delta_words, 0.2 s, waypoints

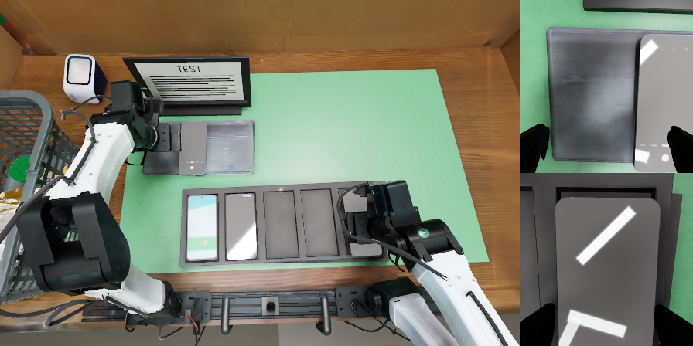R 253 717 123, -1 96 28, 100 -1 6, 75. L -262 708 336, -1 94 33, 100 1 2, 93. Camera 791, 0 94 33, 100 0 0

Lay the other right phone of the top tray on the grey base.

R left 2 up 16 away 11 tipaway 4 tipleft 1 close 11 L left 1 tipaway 0 open 1
